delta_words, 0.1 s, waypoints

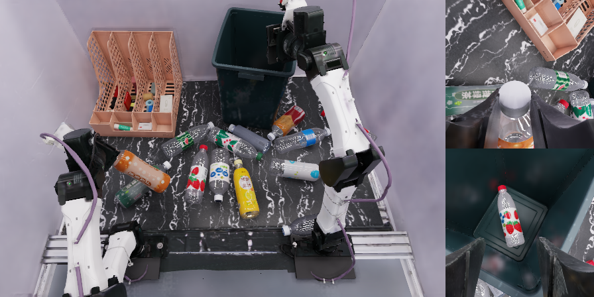R 155 552 671, -25 42 87, 96 -3 29, 53. L -354 696 403, -33 58 74, 63 -45 63, 28. Camera 954, -1 86 51, 100 2 0

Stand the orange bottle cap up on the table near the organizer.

R right 0 tipleft 1 open 1 L left 40 up 42 away 51 tipaway 12 tipleft 13 close 28
